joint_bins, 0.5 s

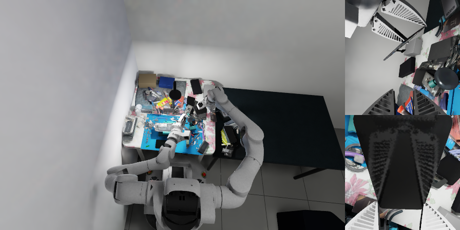R joints 5 -37 -84 -74 -17 -10 71, 680 -192 130, 28 0 -96, 85 47 25, 64. L joints 54 36 67 -126 41 59 -5, 571 -27 168, 90 -30 -30, -36 -19 -91, 26. Camera -100 38 1399, 48 2 -87, 5 -100 1

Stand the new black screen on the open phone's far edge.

135 144 121 157 166 82 128 126 85 128 177 157 179 121 98 54
